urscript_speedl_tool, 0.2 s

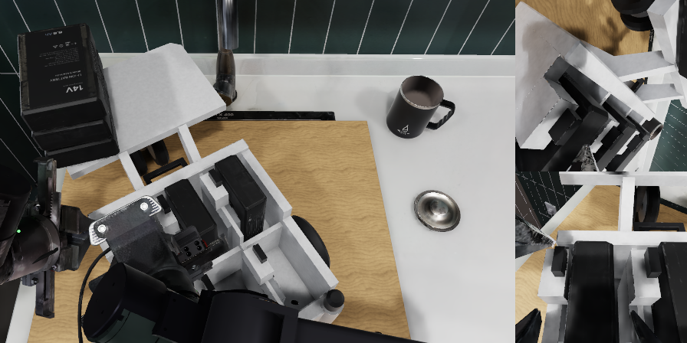R -122 521 194, -43 59 68, 84 0 54, 59. L -183 507 223, 33 76 56, 5 -61 79, 0. Camera 753, 3 86 52, 100 -4 0

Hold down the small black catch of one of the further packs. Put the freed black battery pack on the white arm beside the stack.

speedl(in_tool([0.005, 0.000, -0.004, 0.01, 0.00, 0.02]), a=5) # right
rq_move(87) # right
speedl(in_tool([-0.002, 0.000, 0.000, 0.00, 0.00, 0.00]), a=5) # left
rq_move(255) # left
